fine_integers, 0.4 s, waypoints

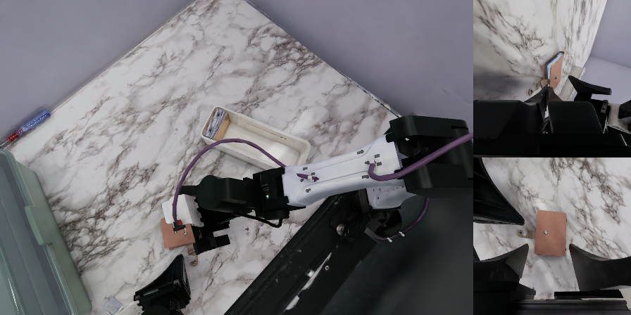R 262 20 60, 37 70 -61, 89 -46 0, 87. L 232 111 46, 72 -38 -58, 51 -27 82, 0. Camera 149 3 752, 21 -22 -95, -72 -69 0
26151,2010,5988,-21128,-12770,-10411,8665,23208,11080,4579,19273,11667,6006,0

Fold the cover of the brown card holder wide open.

25969,1493,3600,-21516,-12572,-10429,8686,23265,11117,4591,19282,11650,6110,0
